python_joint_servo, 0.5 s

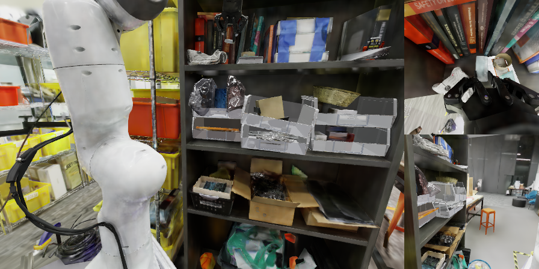R joints 9 -8 -1 -77 23 103 159, 573 181 496, 46 43 -77, 53 -84 -14, 36. Camera -100 -380 289, 65 71 -27, 74 -67 1
arm.servo_j([0.149, -0.138, -0.019, -1.352, 0.409, 1.803, 2.780])
arm.gripper.move(0.036)

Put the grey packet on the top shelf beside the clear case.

arm.servo_j([0.155, -0.127, 0.002, -1.426, 0.409, 1.864, 2.784])
arm.gripper.move(0.001)
